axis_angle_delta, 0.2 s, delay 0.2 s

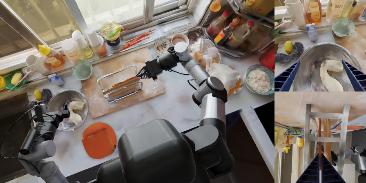R 422 -128 130, 2 92 -39, -100 0 -7, 6. L 435 323 164, 77 -22 -60, -25 -97 2, 103. Camera 132 -9 1065, 22 -10 -97, -39 -92 0

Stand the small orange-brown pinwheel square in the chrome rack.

right position: -0.2 0.0 -0.6; rotation: 0.97 0.00 -0.25 0.3; gripper: 0.0
